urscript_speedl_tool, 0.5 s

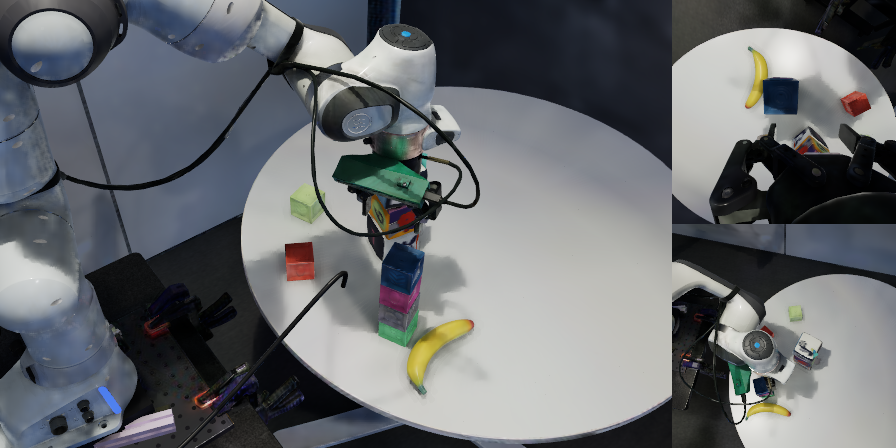R 93 819 815, 1 100 1, -89 0 45, 88. Camera 1064, 0 71 70, 100 0 0

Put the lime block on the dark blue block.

speedl(in_tool([-0.042, 0.107, 0.022, 0.00, 0.00, 0.03]), a=5)
rq_move(0)
